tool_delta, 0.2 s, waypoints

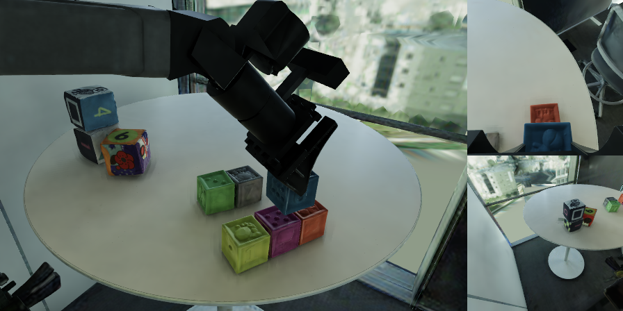R 88 255 383, 64 71 30, 42 0 -91, 45. Camera 374, 1 49 87, 100 -2 0

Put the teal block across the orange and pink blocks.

R498502516504498495488
